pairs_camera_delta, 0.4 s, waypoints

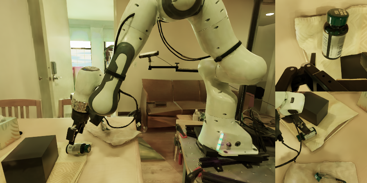R -286 216 650, -31 89 34, -10 33 -94, 77. Camera 460, 2 -98 -22

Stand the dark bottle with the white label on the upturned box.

position x=+15 y=+4 z=+2 rotation rx=-6.1 ry=+4.8 rz=+4.3 grip=+1
